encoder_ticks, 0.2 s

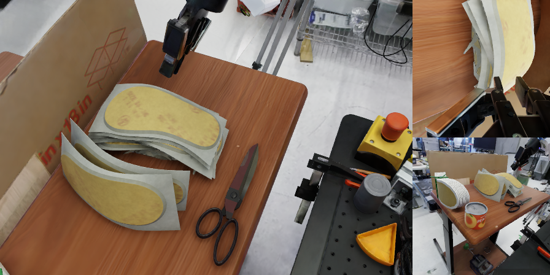R joints 20 39 -49 -105 71 109 -62, 630 -117 123, 24 53 -82, -5 85 53, 24. Camera 363 353 670, 23 -54 -81, -92 -40 0
2272,2494,1494,851,2854,3293,1337,24

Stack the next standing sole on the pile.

2408,2400,1433,775,2789,3389,1407,24
